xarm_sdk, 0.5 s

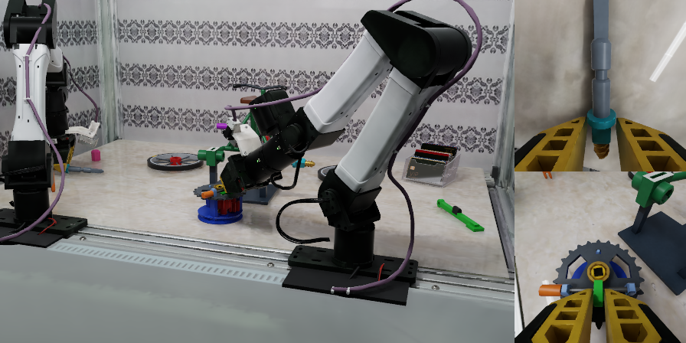R 148 -43 75, 40 73 -56, 88 -48 0, 8. L 335 474 20, 4 -7 -100, -92 -38 -1, 23. Camera -865 -412 398, 92 29 -27, 30 -95 1
right.set_servo_cartesian([147.5, -43.2, 74.9, -179.5, -55.9, 60.9])
right.set_gripper_position(72)
left.set_servo_cartesian([335.3, 474.4, 19.7, -179.3, -4.5, -67.7])
left.set_gripper_position(211)

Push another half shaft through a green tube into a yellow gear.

right.set_servo_cartesian([145.5, -44.2, 71.1, -179.5, -55.9, 60.8])
right.set_gripper_position(0)
left.set_servo_cartesian([333.3, 478.7, 21.7, -179.3, -4.5, -67.7])
left.set_gripper_position(263)
